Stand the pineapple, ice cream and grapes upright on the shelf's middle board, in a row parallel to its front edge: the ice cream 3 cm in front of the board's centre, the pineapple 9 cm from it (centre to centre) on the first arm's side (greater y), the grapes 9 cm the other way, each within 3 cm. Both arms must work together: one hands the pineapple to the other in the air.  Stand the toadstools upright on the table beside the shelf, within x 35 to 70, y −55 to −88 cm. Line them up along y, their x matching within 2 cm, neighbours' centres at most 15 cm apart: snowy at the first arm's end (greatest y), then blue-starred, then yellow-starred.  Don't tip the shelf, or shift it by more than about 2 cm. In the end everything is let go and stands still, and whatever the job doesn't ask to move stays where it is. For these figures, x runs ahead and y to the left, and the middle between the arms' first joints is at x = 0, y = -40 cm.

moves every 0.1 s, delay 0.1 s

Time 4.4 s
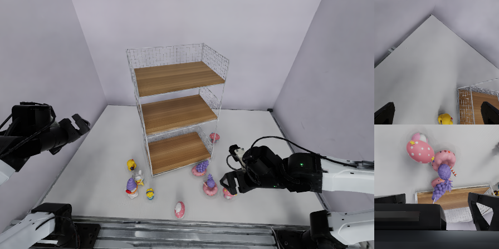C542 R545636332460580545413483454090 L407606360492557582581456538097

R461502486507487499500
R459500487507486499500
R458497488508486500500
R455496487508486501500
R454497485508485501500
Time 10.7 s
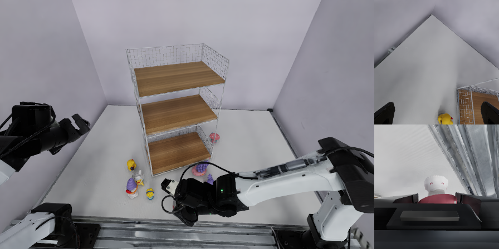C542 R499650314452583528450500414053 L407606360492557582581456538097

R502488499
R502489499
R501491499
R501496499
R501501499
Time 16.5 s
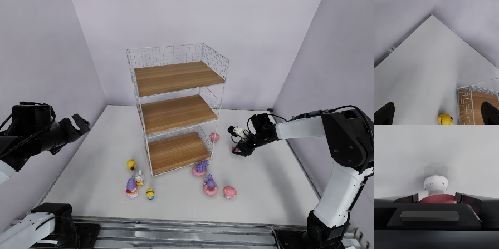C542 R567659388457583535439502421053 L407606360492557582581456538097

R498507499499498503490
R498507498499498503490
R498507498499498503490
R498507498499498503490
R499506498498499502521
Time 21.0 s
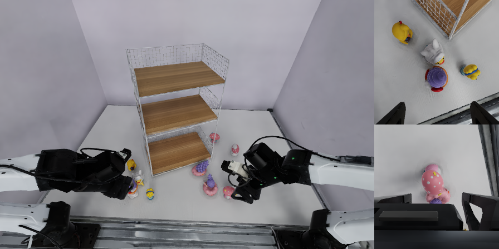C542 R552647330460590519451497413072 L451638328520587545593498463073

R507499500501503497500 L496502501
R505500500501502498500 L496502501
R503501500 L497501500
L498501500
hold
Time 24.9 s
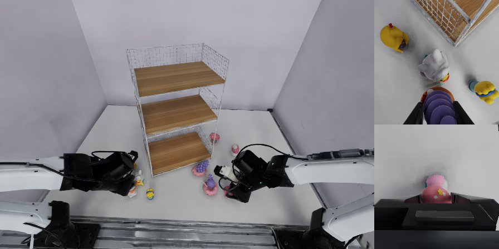C542 R549657333465592520449500414039 L454647335519586546593499464034

R501466500 L496472499
R502480498 L495484498
R502488497 L496491498
R501491499 L498493499
R499489500 L500493500
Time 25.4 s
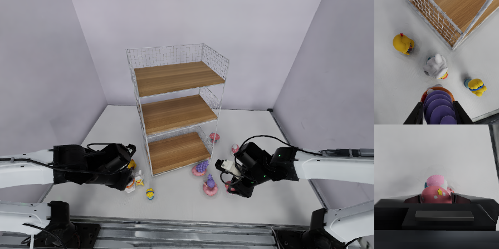C542 R549650333466592520449499414039 L453640334518587546593500464034

R497489502502500503490 L502492501
R497488502503500503490 L503492502
R496489503503500504490 L503492502
R496491502502500503490 L502494501
R498496502 L501497500
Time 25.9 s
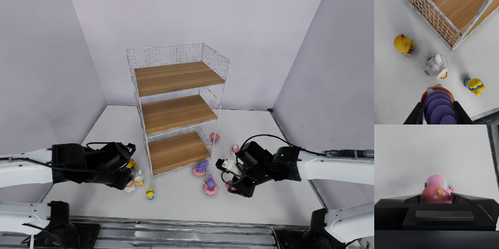C542 R549648333464591521449500414039 L453639335519587546593499464034

R499499501
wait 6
R508502507
R516502514500502500490
R527502523500503499490 L502498498501502500490
R534502527500502499490 L505495496501504500490
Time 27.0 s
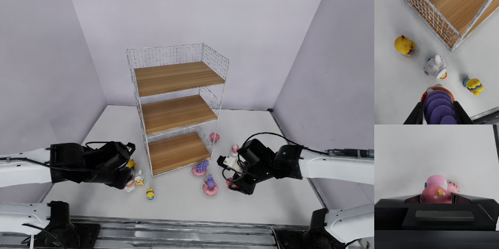C542 R551647336464590523446500416039 L453638335519586547593499464034

R535503524500500500490 L507492495501506500490
R535503522499499500490 L511488493502510500490
R534503520499498500490 L514486491502513500490
R534504520498498500490 L516486489502515501490
R523504512498496500490 L512490491501512501490
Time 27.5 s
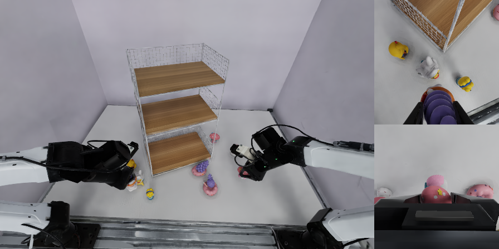C542 R565647349467590528438502422039 L457634333524585546590499456034

R522504514498496500490 L514491492501513501490
R522503517498496501490 L516493493501515501490
R529502524498498501490 L521492492501518501490
R522502518 L518494493500515501490
R520502517499497501490 L523495496500515501490
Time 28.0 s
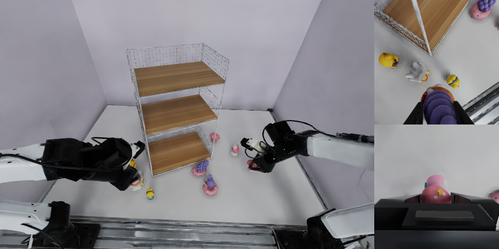C542 R577647358470591529435502424039 L462630331530585544582500443034

R521502517499497502490 L527497498500516500490
R529502523498499502490 L532497500500519500490
R523503518 L527497500501516499490
R520503517498497502490 L529498502501516498490
R521503516498497502490 L532499504501517497490
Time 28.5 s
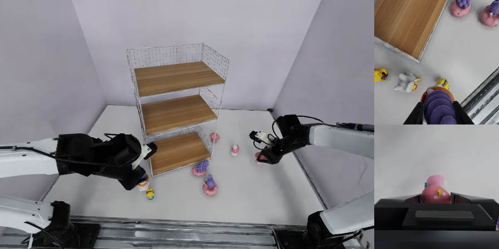C542 R588648367471591530432503427039 L470630330534586537571502430034

R528503523498499502490 L537501507500518498490
R523503517 L530500507500515497490
R520504516498498503490 L531503507500515497490
R520505516498498503490 L532506508501517496490
R528505523498500503490 L537509510500518497490
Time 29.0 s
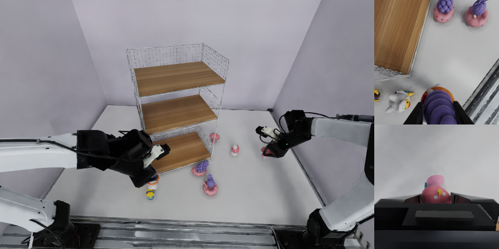C542 R598648376473591531430503429039 L479631332539587530558502419034

R522505517499500503490 L531507508500515497490
R519508514498499503490 L532511509500516496490
R517510513498499503490 L535515509500518495490
R518511515499499504490 L535518510500518495490
R515517512499499503490 L531524509500516496490
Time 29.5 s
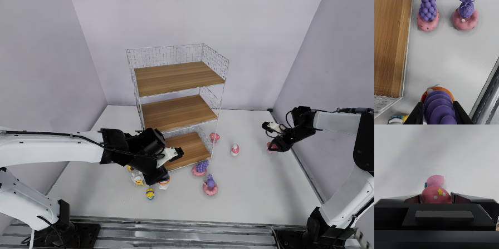C542 R608650385474591532427503432039 L488638335541588522544502410034

R509521507499498503490 L527524506501514495490
R503523505500497503490 L521523505501510494490
R501525505501497503490 L516525503501507494490
R500521503501498503490 L509522501500505495490
R499519500501498504490 L503520498499503497490
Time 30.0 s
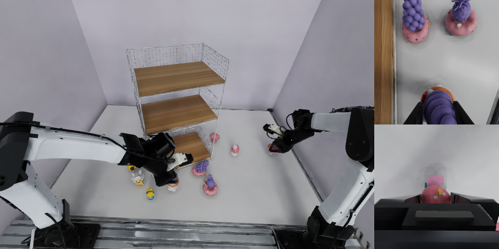C542 R612656388475592531426502433039 L496647338545588517533502406034

R498515496500498504490 L501514498499503498490
R497513494499498504490 L501510498499502498490
R497511493498498504490 L499509497499502498490
R497511492498498504490 L498510496
R496511491498498504490 L497510496
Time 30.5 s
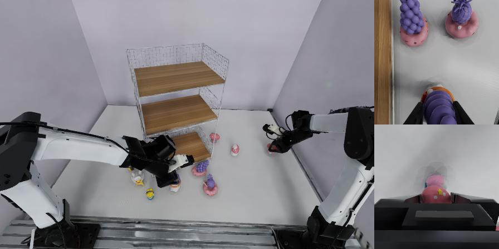C542 R612658390475591533426504433039 L497649339547586518532502405034

R497511491498498504490 L497510496498502500490
R497510492497498503522 L497508496498502500523
R498505495498499502522 L498505498498501500523
R498501498499499501521 L499501498499501499522
R499498498
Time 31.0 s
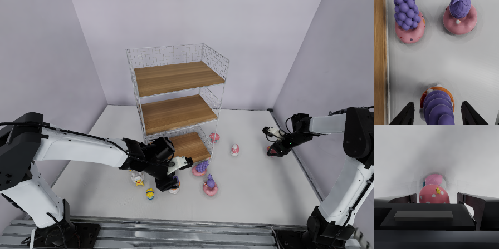C542 R612661388472591531427500432059 L496651338548586516531501405054

R501492497 L496495498
R503487495 L494489498
R506471491 L488472496500499501500
R507454490 L483456493
R501446494503499500500 L488449493501495499500
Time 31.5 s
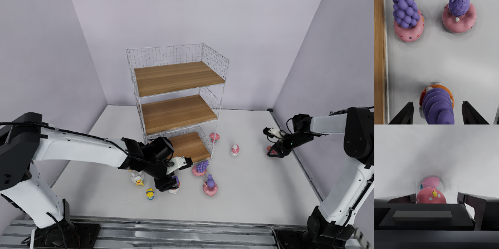C542 R612660386470591528427497431060 L495650337547587515530500405055

R494443500505498501500 L496449496502493497500
R477456504506496503500 L507464498503488497500
R464471506504495505500 L513479499502484498500
R460479508504495505500 L516485498503483498500
R455481512505495506505 L520488502503481497500
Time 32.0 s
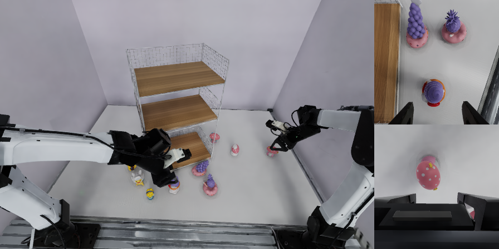C542 R608648386467589531430499428060 L496638335550584520536500407055

R456482516506497506505 L522491506504479496500
R454482521508497506500 L525491508505479495500
R463484519507499505500 L521489509505482495500
R463487521507499505500 L523487510505482494500
R462489522507499506500 L524487510506481493500
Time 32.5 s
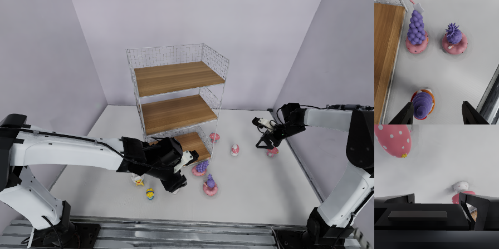C542 R592646388459586531437497423064 L503639334547583529551501414055

R456492524507498507500 L528488508506480493500
R463492521506498506500 L522489506506483494500
R461491523507498506500 L522488507506482493500
R461491525507498506500 L522488509506481493500
R454491527508497507500 L526488508507479492500
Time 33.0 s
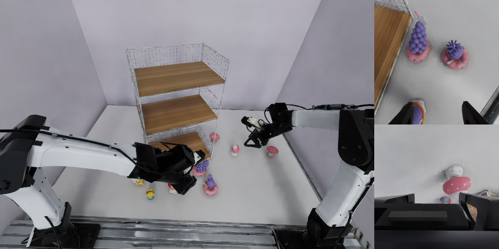C542 R579648392452582532440496420064 L510640334545581539563502422055

R461491523507498506500 L522489507506482493500
R460492521507498506500 L519489506506482493500
R464492522508499506500 L518488507506483493500
R463492523508498506500 L519487507506483493500
R464492521507498506500 L517489506506484494500
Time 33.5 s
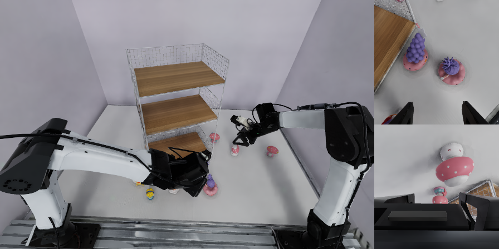C542 R566650397446578532445497417064 L518641335542577548574501433055

R470490519507499505500 L512490505505486496500
R475488518507500505500 L508489505505487496500
R478488517506500504500 L506490505505489497500
R480489516506500504500 L504490504505490498500
R480489515505500503500 L503491503505491499500
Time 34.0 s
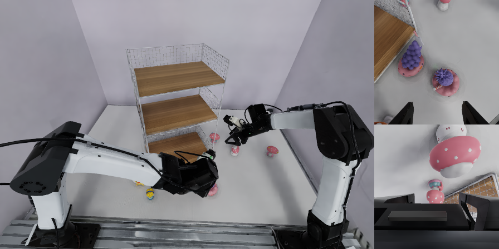C542 R558651400443575533448498415064 L523641335541574554581498441055

R482489513505500503500 L503491503505492499500
R482489513505500503500 L503491502505492499500
R482489513505500503500 L503491503504492499500
R484489512504500503500 L502490502504493500500
R487488511504500503500 L500490502504494500500
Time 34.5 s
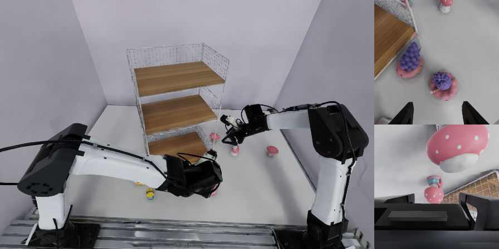C542 R554652401441573534449498414064 L525641336539573556583498445055

R489488510504500502500 L498490502504495500500
R490487510504501502500 L498490502504495500500
R491488510504501502500 L498491502504495500500
R491488509504501502500 L499491502504496500500
R492489508503501502500 L499494502503497500500
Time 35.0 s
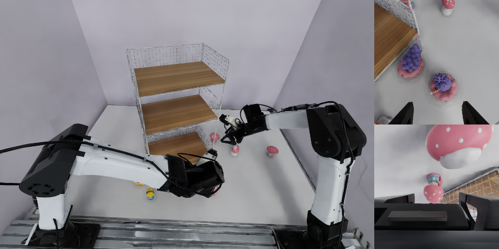C542 R553651402440572534449499414064 L525640336538572558585498447055

R495493505 L498498502
R499497503 L498500502
hold
R502502500
R501502500
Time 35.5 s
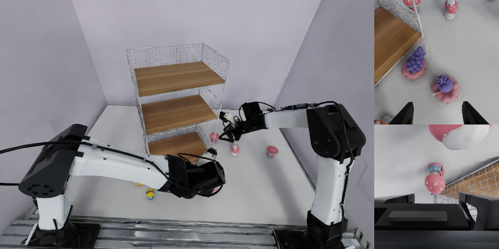C542 R551649404439570536449500414064 L525639336536571561586500449055

R501502500
R502502500
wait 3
R495508507501501499500 L510507506500502499500
R488515513502501500500 L518514512500502498500
R481523517 L523522519
R476526516 L524526523
R478520513501501500500 L519521522500502499500
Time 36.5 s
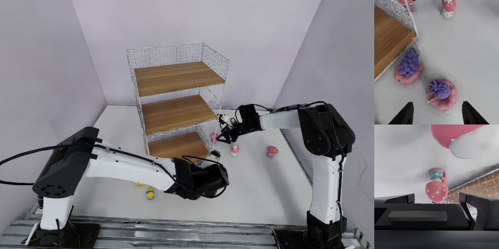C542 R548655406439571536449499414064 L529644338536571561586501449055

R482513511 L516515518
R489503510502501500500 L512506511500502498500
R494499508 L509501506499502498500
R497497506502500500496 L506499504499502498489
R498498503 L504498504499502498489
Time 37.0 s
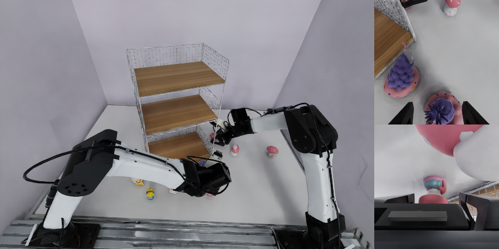C542 R542661409439571535449499414064 L532650344535571561586501449054

R498499502 L503500503499502499489
R499499502 L503500503
R499499502 L502500502499502499494
R498498502 L502500502
R499498502 L502500502
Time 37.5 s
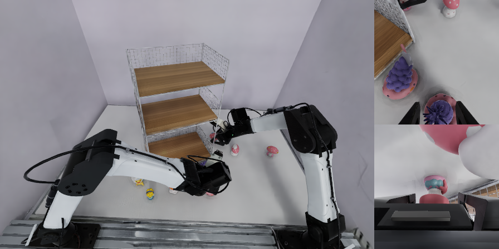C542 R542661409439571536449499414061 L533650344536571561586501449040

R499498501
hold
hold
R499500500500500500460 L499501499500500500462
R500500500500500500460 L499501500500499501462
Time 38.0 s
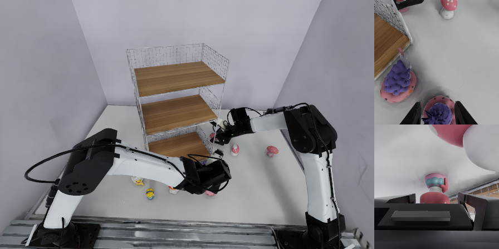C542 R542661409439571536449500414054 L534650345537571560585499448030

R500500500500500500460 L498501500500499501479
R500500500500500500463 L498501500500499501488
R500500500500500500463 L498501500500499501488
R500500500500500500463 L498500500500499501488
R500499500 L498499500
R500498500 L498498500
R500488500 L497488500
R500478500 L495479500
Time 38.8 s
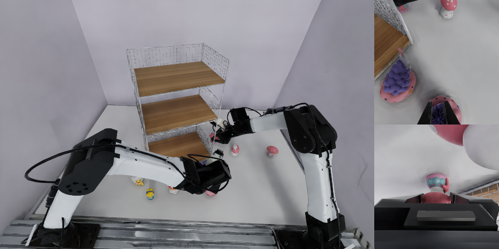C542 R542661410439571536449500414038 L534650345537571560585500448013

R500468499 L494468501
R501459498 L494458501
R501456497 L495453501501500497490
R501454497 L497449502502500495490
R501460498 L499454502502500494490
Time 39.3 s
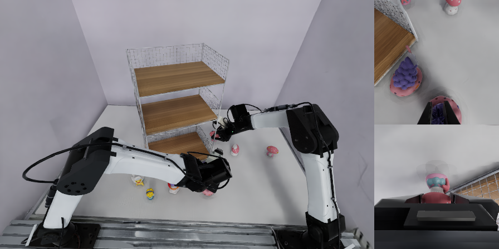C542 R542656410440572535449499414038 L531647344533574559585504448013

R501470497 L501462503502500494490
R501478497 L501470502502500495490
R501481497 L501474502501500495490
R501480498 L502473503501500495490
R500479499 L502473503502500494490
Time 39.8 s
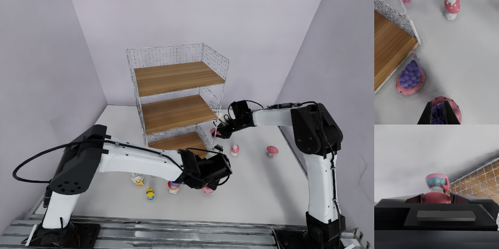C542 R542653410440572535449499414038 L530643344533574559585504448013

R500480499 L503474502502500494490
R500483500 L503479501501500495490
R499490501 L503489501
hold
R500505499 L500507500
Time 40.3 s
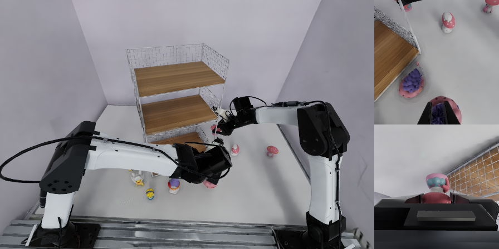C542 R542646410439570537449501414038 L531635345538570560586499448013

R500507498 L499508500
R500507499 L499508500
R500507499 L499508500
R501506499 L499508499
R501506499 L499508499
R501506499 L499507499
R500506499 L499507499
R501506499 L499507499
R508505498499504499490 L499507499
R516503496499507499490 L499507499
R530500493499513500490 L499507499
R541491493501519501490 L499506499
R536478500504517502490 L499504500
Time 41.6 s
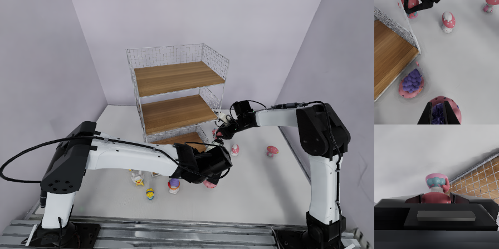C542 R545652405443574535445497417038 L531636345537571560586499448013

R540468506508520502490 L499502500
R541469507508521502490
R537480501506519502490
R542484498504521501490
R544485498505523501490
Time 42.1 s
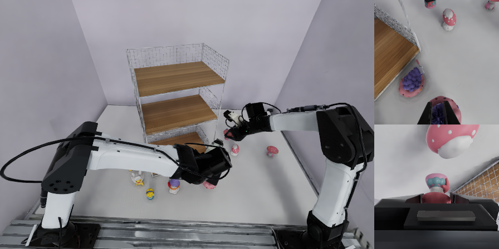C542 R559647403452573548429499430038 L531637345537571560586500448013

R538486498505520501490
R541486496505521502490
R542487495506523502490
R537491494505520502490
R538494491505521501490
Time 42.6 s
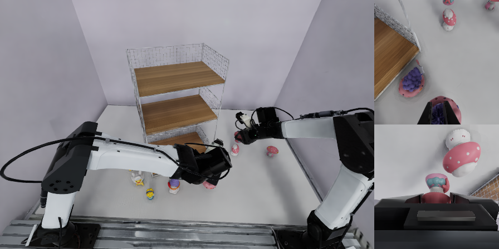C542 R572647398464574557415499447038 L531637345537571560586500448013

R538496490505523501490
R534497490505520501490
R536503489505521501490
R535506490506521502490
R530514492505519502490
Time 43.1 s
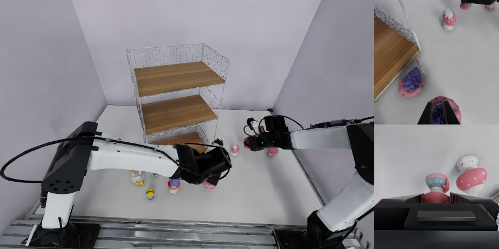C542 R582650391476574563406500465038 L531637345537571560586500448013

R524517496505515501490
R516513505506511501490
R512514508507508501490
R510515507505506501490
R510513505503505500490
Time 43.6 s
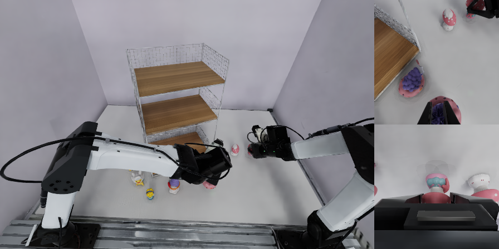C542 R587658387483573566403499476038 L531637345537571560586500448013

R509504506504505500490
R509500507504504500490
R509500505503504500490
R509502503502504500490
R508503502501504500490
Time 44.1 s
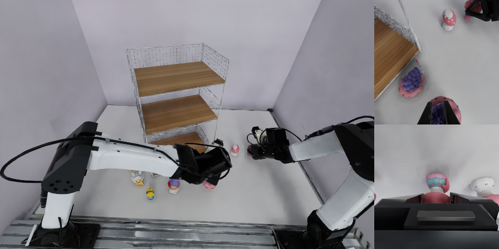C542 R587659388483571568403499477038 L531636345537571560586500448013

R508503501501504500490
R507503500500503500523
R506502500500502499523
R503500500500501499522
R501499499
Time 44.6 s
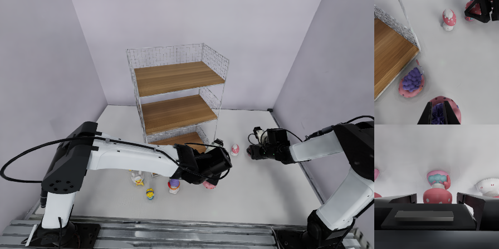C542 R589660389485571569402500479058 L531637345537571560586500448013

R501495495
R501490491
R501478483500500500500
R500465476
R499464477
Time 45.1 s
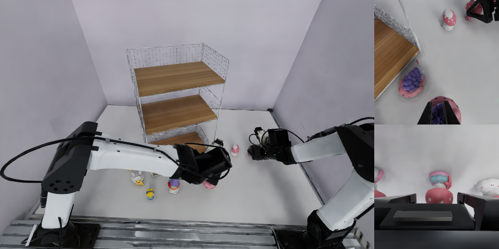C542 R590658387486571569402500480059 L531637345537571560586500448013

R491467473502498501500
R484478467501497501500
R481487464499497501500
R476485466502497502500
R473482469505498503500
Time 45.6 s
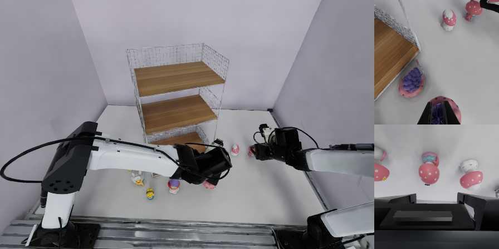C542 R587645378484565574402500479059 L531637345537571560586500448013

R469484467506498503500
R476488474505499502500
R478488477506500502506 L498499501500502500490
R478488477506501502506 L497499502500503500490
R473486473508500503500 L495498503500505500490
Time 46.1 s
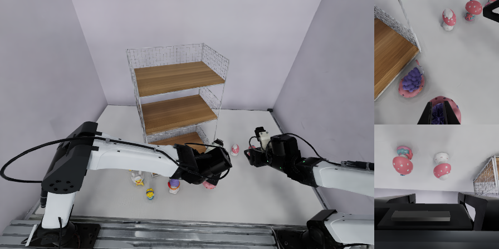C542 R575639368478558579403498474063 L531637345537571560585500448013

R477484479508500503500 L496493503500504498490
R480482481509502504505 L496486504500507497490
R479482480510502504505 L495479505500510495490
R473480475512501504500 L493475506500512494490
R479482480510501504500 L496475505500510494490
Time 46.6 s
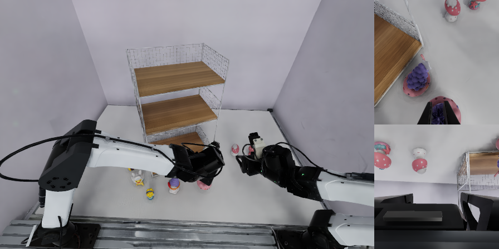C542 R563635358472549582405498469068 L527641347538574556582502442013

R482479483511502505505 L497475504500512494490
R483478482511502506505 L496477502500515495490
R477477475512500506500 L491478502500518496490
R481481479510499505500 L494478502500515496490
R484480481510500505505 L496471500500516494490
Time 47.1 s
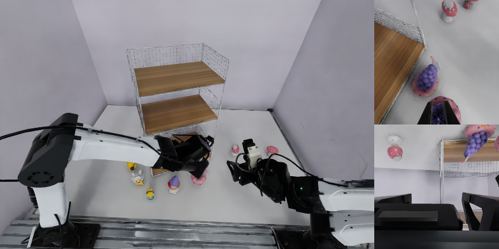C542 R552629349465537586407496463073 L521638350545574549574500432013

R484480479510499504505 L497468496501518494490
R479478473511497504500 L492468494500520495490
R483483478509497503500 L494471495501516495490
R482475475511495504500 L493460490501520496490
R477467468513491505500 L490452482501525497490
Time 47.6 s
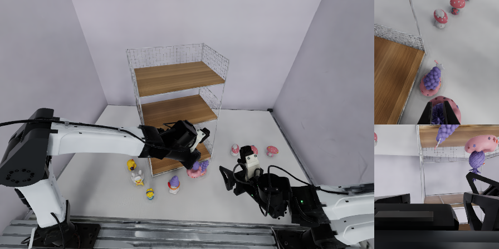C542 R543622340457525587410494457077 L517629352556572541562497421013

R469458462515484505500 L488438474501529498490
R465454463515481505500 L489423469502531498490
R477465479512487503500 L496435474502524497490
R470462487511484502500 L498435469502523498490
R460457489511479502500 L494442466501523501490
